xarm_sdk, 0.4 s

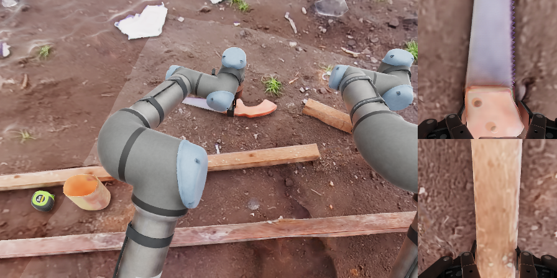R 665 -599 32, -15 -2 -99, 88 -46 -13, 48. L 748 -120 14, 13 -6 -99, 98 -12 14, 73. Camera 70 -44 927, 50 1 -87, 4 -100 1
right.set_servo_cartesian([665.1, -598.8, 32.0, -172.7, 4.8, 62.9])
right.set_gripper_position(468)
left.set_servo_cartesian([747.7, -120.2, 14.4, 172.0, 2.7, 82.9])
left.set_gripper_position(713)

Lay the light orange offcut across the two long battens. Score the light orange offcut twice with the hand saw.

right.set_servo_cartesian([665.1, -598.8, 32.0, -172.8, 4.7, 62.9])
right.set_gripper_position(76)
left.set_servo_cartesian([743.6, -118.9, 17.4, 172.3, 2.7, 82.9])
left.set_gripper_position(320)
